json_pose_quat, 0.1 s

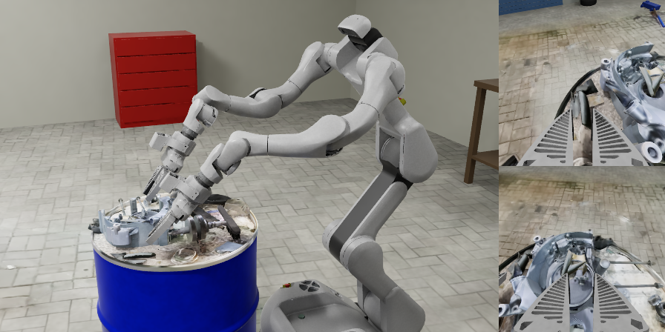R 753 -54 134, 59 -1 -81, -1 -100 1, 43. L 783 155 76, 65 -16 -74, -31 -95 -7, 33. Camera 1021 1686 865, -32 -88 -34, -94 34 0
{"right": {"position": [0.753, -0.054, 0.134], "rotation": [0.003, 0.950, -0.002, 0.311], "gripper": 0.043}, "left": {"position": [0.783, 0.155, 0.076], "rotation": [0.027, 0.919, -0.160, 0.359], "gripper": 0.033}}

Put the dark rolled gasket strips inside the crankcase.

{"right": {"position": [0.749, -0.053, 0.138], "rotation": [0.003, 0.951, -0.001, 0.308]}, "left": {"gripper": 0.034}}
